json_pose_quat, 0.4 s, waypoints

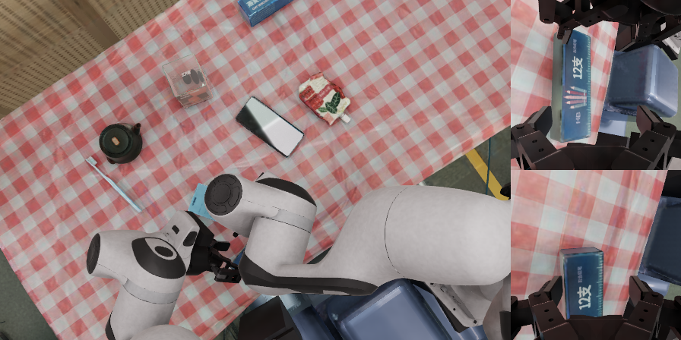R 291 87 78, -35 -13 -93, -87 -32 37, 68. L 280 188 101, -46 -56 -69, -70 -25 67, 85. Camera 372 87 1096, 6 -3 -100, -51 -86 0
{"right": {"position": [0.291, 0.087, 0.078], "rotation": [0.154, 0.804, -0.564, -0.108], "gripper": 0.068}, "left": {"position": [0.280, 0.188, 0.101], "rotation": [0.391, 0.788, -0.471, -0.058], "gripper": 0.085}}

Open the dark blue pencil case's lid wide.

{"right": {"position": [0.290, 0.088, 0.051], "rotation": [0.154, 0.804, -0.564, -0.107]}, "left": {"position": [0.276, 0.185, 0.080], "rotation": [0.392, 0.788, -0.471, -0.058]}}
